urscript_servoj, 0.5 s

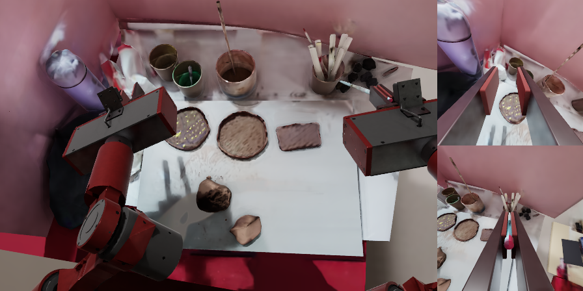R joints 124 -111 -54 -120 2 101 -49, 525 -333 241, 76 19 -62, 23 -97 0, 3. L joints -92 -126 147 -89 69 90 -67, 537 61 201, 81 19 -56, 36 -91 22, 23. Camera 283 -163 731, 30 12 -95, 7 -99 -10
servoj([2.1711, -1.9368, -0.9338, -2.0890, 0.0286, 1.7663, -0.8539]) # right
rq_move(246) # right
servoj([-1.6081, -2.2029, 2.5681, -1.5567, 1.1960, 1.5631, -1.1734]) # left
rq_move(192) # left

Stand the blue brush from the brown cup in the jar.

servoj([2.2853, -2.0167, -1.0703, -2.1308, -0.1542, 1.8510, -0.7661]) # right
rq_move(255) # right
servoj([-1.5133, -2.3477, 2.6186, -1.9779, 1.1893, 1.8411, -0.9168]) # left
rq_move(193) # left
